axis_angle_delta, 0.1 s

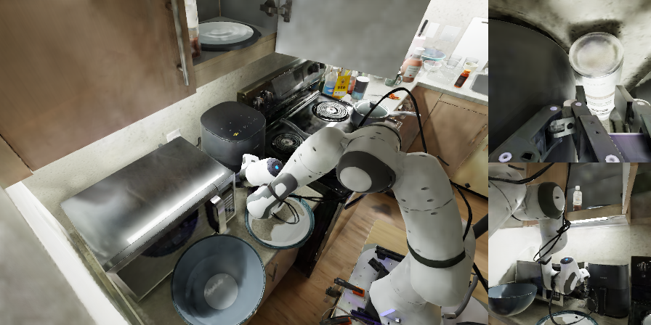R 740 -18 68, 68 -2 -73, 3 100 0, 34. Camera 235 532 930, 43 -57 -70, -80 -60 0

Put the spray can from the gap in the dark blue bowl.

position: 0.4 -0.1 -1.6; rotation: -0.07 -0.99 -0.11 0.7; gripper: 3.4
